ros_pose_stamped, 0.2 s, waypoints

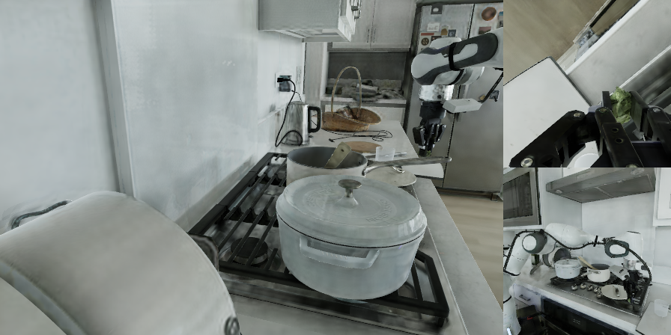R 558 -460 105, -1 0 -100, 33 94 -1, 21. Camera 286 701 400, 63 -71 -32, -75 -66 0
pose: {position: {x: 0.5582, y: -0.4602, z: 0.1054}, orientation: {x: -0.167, y: -0.986, z: 0.002, w: 0.002}}
gripper: {position: 0.0211}

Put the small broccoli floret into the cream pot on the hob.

pose: {position: {x: 0.5659, y: -0.4369, z: 0.1167}, orientation: {x: -0.189, y: -0.982, z: 0.005, w: -0.005}}
gripper: {position: 0.0209}
